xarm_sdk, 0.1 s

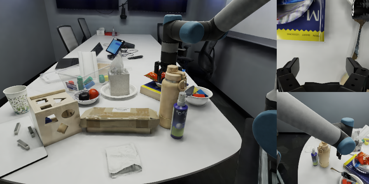R 508 -155 132, 0 -1 -100, -100 9 0, 72. Camera 192 551 437, 51 -75 -43, -82 -57 2
arm.set_servo_cartesian([508.0, -154.9, 131.9, -179.8, -0.8, -95.1])
arm.set_gripper_position(720)

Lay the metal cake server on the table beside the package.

arm.set_servo_cartesian([486.3, -160.4, 127.1, -179.9, -0.7, -94.4])
arm.set_gripper_position(719)
